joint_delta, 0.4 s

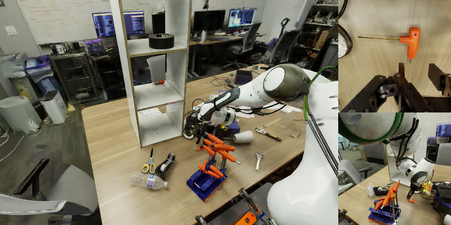R joints -43 52 26 -104 -2 143 -115, 587 -125 54, -1 34 -94, -100 -4 0, 36. Camera 28 368 832, 73 -36 -59, -44 -90 0

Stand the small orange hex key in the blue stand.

R508527492515497514503499
